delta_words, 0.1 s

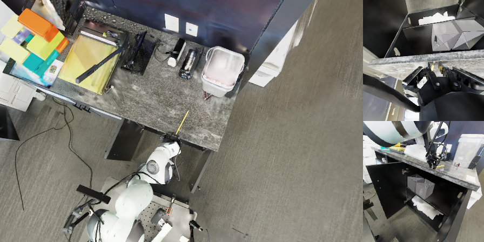R -41 1436 168, 28 80 53, -88 0 47, 30. Camera 1833, 0 98 18, 100 0 0

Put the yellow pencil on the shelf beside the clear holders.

R right 2 down 9 away 6 tipaway 0 close 1
